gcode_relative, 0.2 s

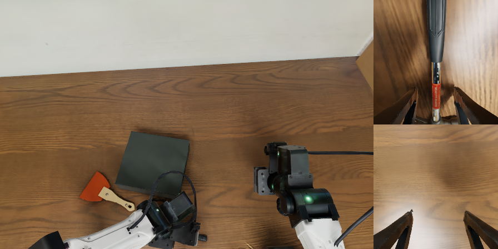R 237 -257 156, 49 -2 -87, -3 -100 0, 60. L 118 39 17, -3 -9 -100, -97 24 1, 40. Camera 42 -17 870, 46 -3 -89, -7 -100 0

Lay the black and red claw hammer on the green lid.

T1 G91 G1 X0.0 Y0.0 Z0.0 A0.0 B0.0 C0.0 S59.8
T2 G91 G1 X0.0 Y0.0 Z0.0 A0.0 B0.0 C0.0 S0.0
